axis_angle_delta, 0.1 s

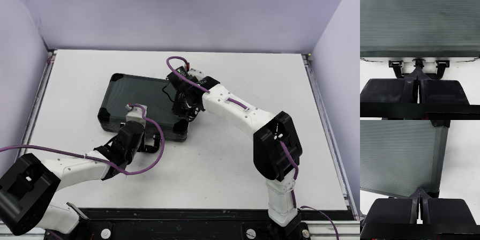R 376 3 116, 47 17 -86, -15 -95 -27, 0. L 315 135 72, 84 -14 -52, -17 -99 0, 0. Camera -164 9 954, 52 -1 -85, 0 -100 1

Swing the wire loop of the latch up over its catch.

right position: 0.0 -0.4 -0.7; rotation: -0.92 0.33 -0.24 1.6
left position: 0.7 -0.1 0.9; rotation: 0.01 1.00 0.00 3.3
